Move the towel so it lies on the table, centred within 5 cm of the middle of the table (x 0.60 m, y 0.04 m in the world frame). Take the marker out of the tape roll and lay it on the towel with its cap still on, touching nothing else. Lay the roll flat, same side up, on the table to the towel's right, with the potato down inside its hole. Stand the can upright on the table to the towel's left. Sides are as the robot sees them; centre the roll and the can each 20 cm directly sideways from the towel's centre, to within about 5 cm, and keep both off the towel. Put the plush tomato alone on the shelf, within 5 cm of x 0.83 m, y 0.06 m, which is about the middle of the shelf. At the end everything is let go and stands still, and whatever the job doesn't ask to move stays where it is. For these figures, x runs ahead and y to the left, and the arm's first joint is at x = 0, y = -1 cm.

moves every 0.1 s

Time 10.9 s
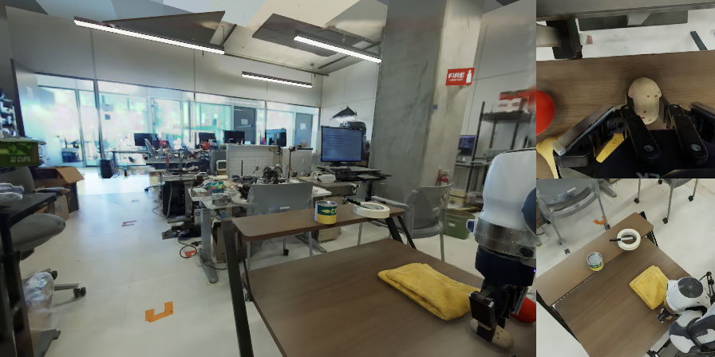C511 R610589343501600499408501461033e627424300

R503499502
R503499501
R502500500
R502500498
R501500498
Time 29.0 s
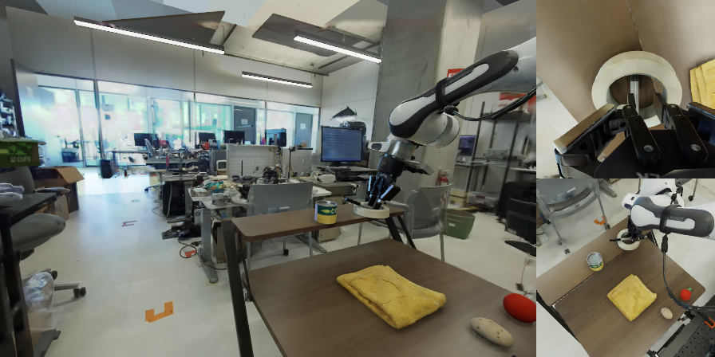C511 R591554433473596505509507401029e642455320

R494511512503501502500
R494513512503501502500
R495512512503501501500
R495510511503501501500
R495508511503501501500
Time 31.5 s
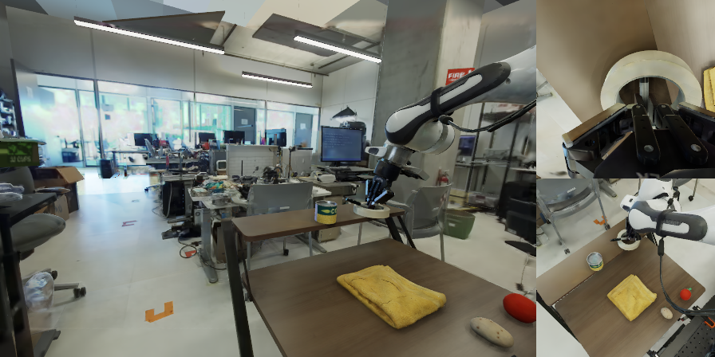C511 R589557437472596508508511401011e640460321

R500499497499500500489
R500499497499500500489
R500500497499500500489
R500500497
R500499498
R500499498
hold
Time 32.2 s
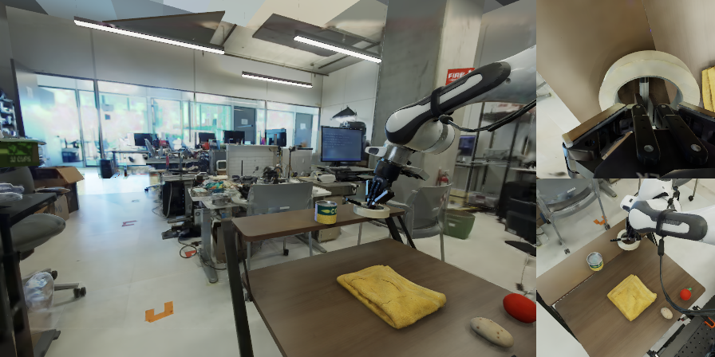C511 R589557436472596507508510401011e640459321

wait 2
R500487500
R500474500
R499469486499504498490
R497468472498508496490
R497473462497510495490
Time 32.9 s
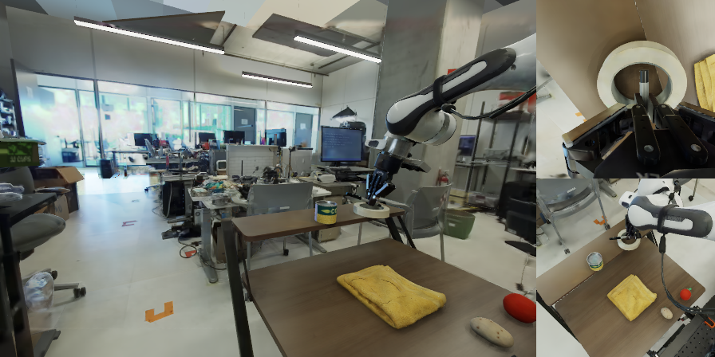C511 R588550433474596506506508400011e640453319

R499485454497512494490
R501496451498513493490
R501505449499513493490
R502505460500510494490
R501507461500510494490
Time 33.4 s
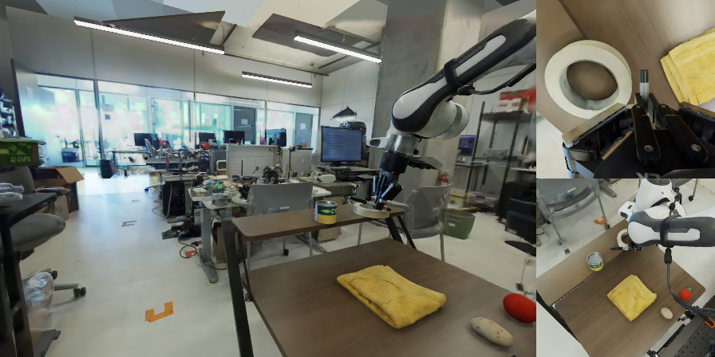C511 R587550416482598503493502400011e639438313

R500507461500511494490
R499509458501512493490
R498505468502509495490
R497506467502509494490
R496507466501509494490
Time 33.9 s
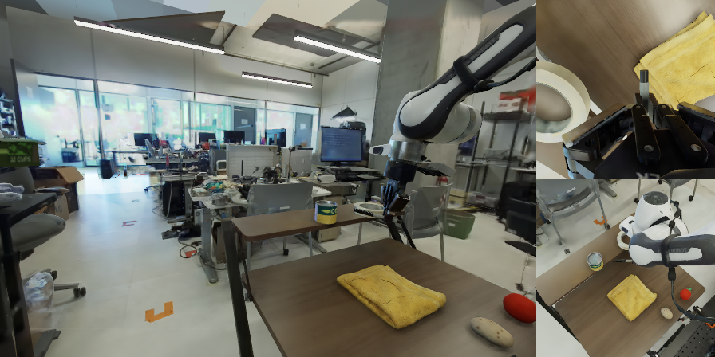C511 R587555402489599501482499402011e637430308

R496510462501511494490
R495507471502508495490
R494510470502508495490
R494512470502509495490
R494515466501510494490
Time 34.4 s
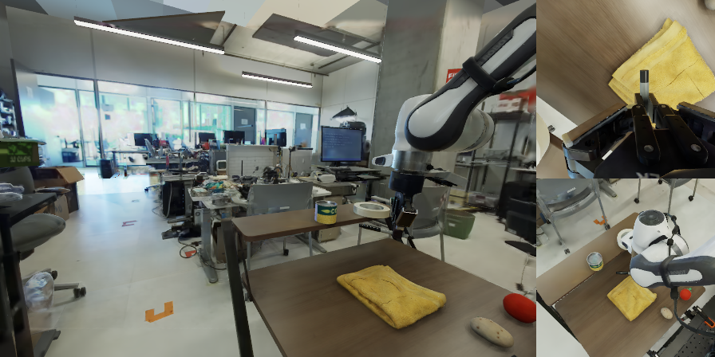C511 R587561388496600498471497404011e633426304

R493511474502508496490
R492514475502508495490
R492518476502509495490
R492523475502510495490
R491519481502507496490
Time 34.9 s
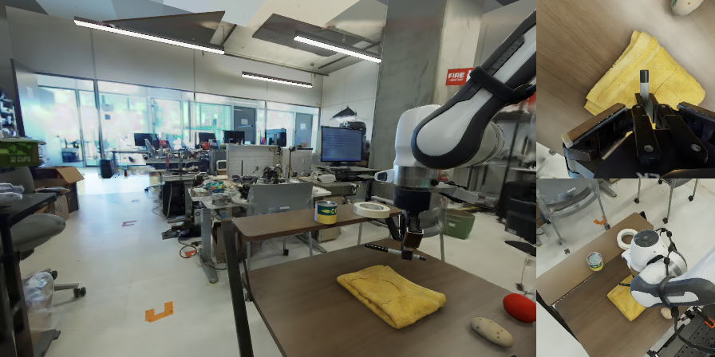C511 R587569375503600495460497409011e628425302

R491521488502506497490
R491521495503506497490
R491523500503506497490
R490524502503505498490
R489522503503504499490
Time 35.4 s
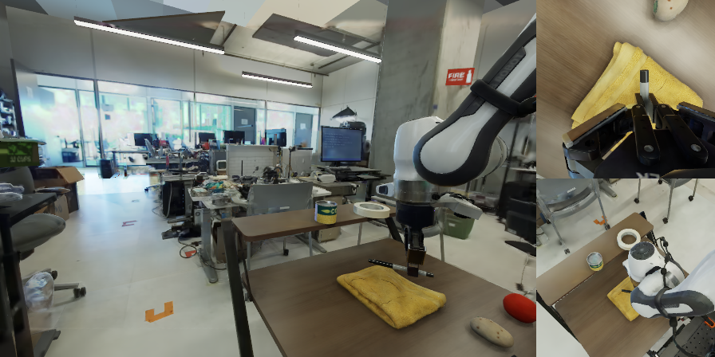C511 R588576369507600493452497412011e625427302

R489517506503502499490
R489515508503501500490
R488513511504501500490
R487514512504500500490
R487514513504500500490
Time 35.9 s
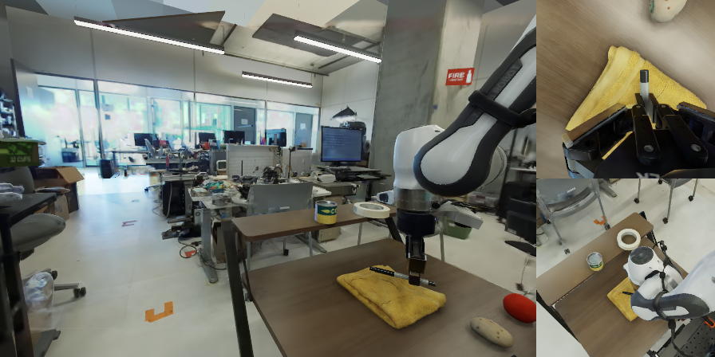C511 R588580368508599492450497413011e624429303

R487515513503500500490
R487512514504500501490
R487510514504500501490
R487508514504500501490
R486506514504499501490
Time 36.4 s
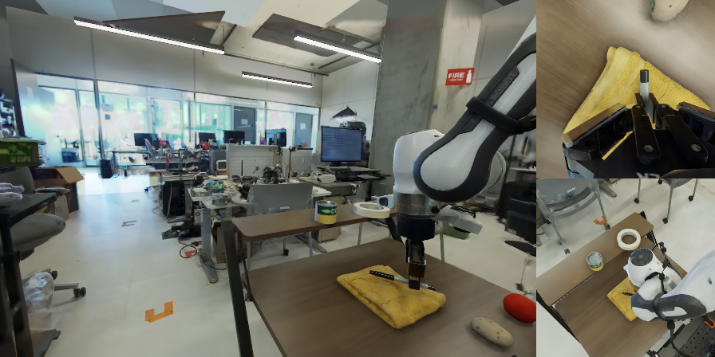C511 R588582367508599492450497414011e623431304

R486505514504499501490
R486505514504499501490
R488505511
R492505507
R496504504
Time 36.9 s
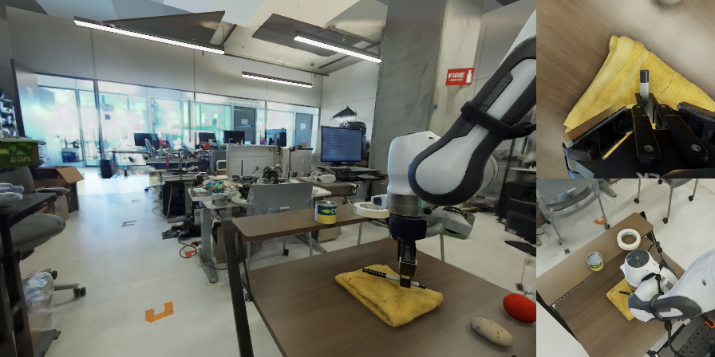C511 R585583371507600495451500413011e622432305

R499502502
hold
R502498500
R502497499
R501498498
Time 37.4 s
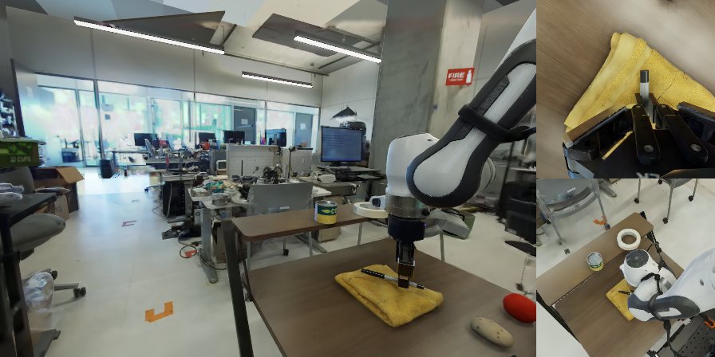C511 R585584371507600496450500413011e621433305

R501498498
R501498498
R501498498
R501498498
R501498498
R501498498499500500519
R501497498499500500519
R500488501499500500519
